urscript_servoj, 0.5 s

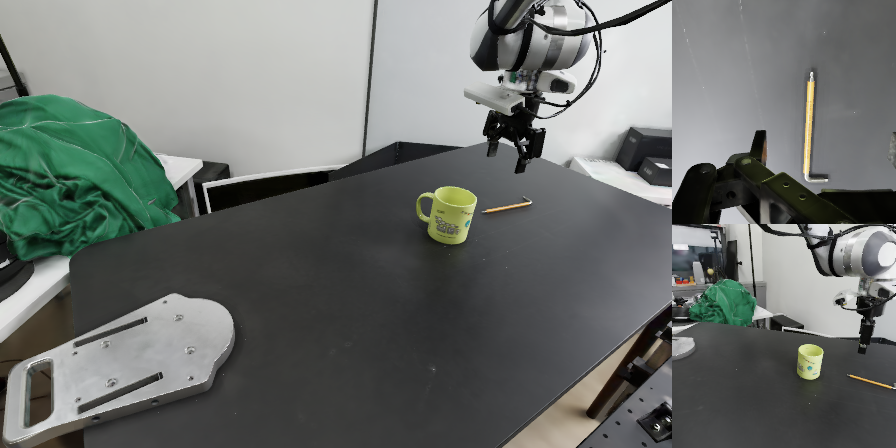R joints -9 42 -27 -92 20 131 60, 586 -371 126, -2 -4 -100, 98 -22 -1, 88. Camera 130 381 474, 69 -46 -55, -53 -84 3
servoj([-0.1517, 0.7391, -0.4786, -1.6126, 0.3499, 2.2792, 1.0440])
rq_move(0)

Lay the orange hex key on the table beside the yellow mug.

halt
